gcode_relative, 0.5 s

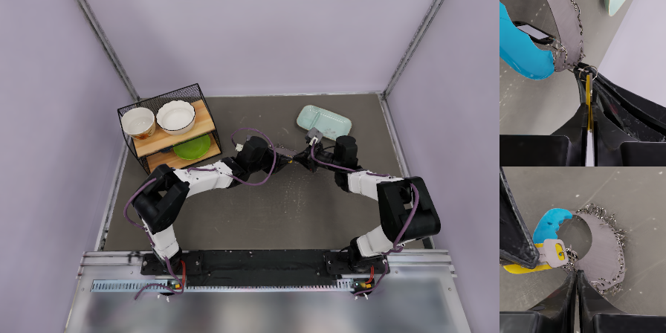R 348 -126 109, 51 81 -28, 85 -53 0, 3. L 325 -88 134, 57 -63 -53, 45 -31 84, 4. Camera -165 16 960, 49 3 -87, 0 -100 -3

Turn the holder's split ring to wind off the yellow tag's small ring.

T1 G91 G1 X0.6 Y-0.1 Z-0.1 A0.0 B0.0 C0.0 S0.0
T2 G91 G1 X0.4 Y0.0 Z-0.1 A0.0 B-0.1 C0.1 S0.1
